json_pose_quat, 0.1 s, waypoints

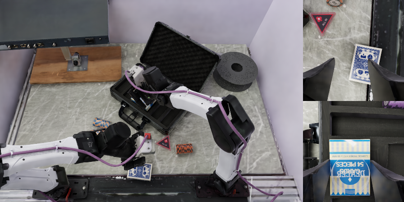R 362 2 86, 50 52 -70, 77 -63 9, 64. L 95 1 105, 6 -78 -63, -100 -6 -3, 57. Camera -180 -10 958, 51 -3 -86, -1 -100 2
{"right": {"position": [0.362, 0.002, 0.086], "rotation": [0.129, -0.824, -0.411, -0.369], "gripper": 0.064}, "left": {"position": [0.095, 0.001, 0.105], "rotation": [0.286, 0.650, -0.625, 0.323], "gripper": 0.057}}

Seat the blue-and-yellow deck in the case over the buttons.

{"right": {"position": [0.359, -0.006, 0.082], "rotation": [0.114, -0.831, -0.408, -0.360], "gripper": 0.050}, "left": {"rotation": [0.286, 0.653, -0.622, 0.324], "gripper": 0.056}}
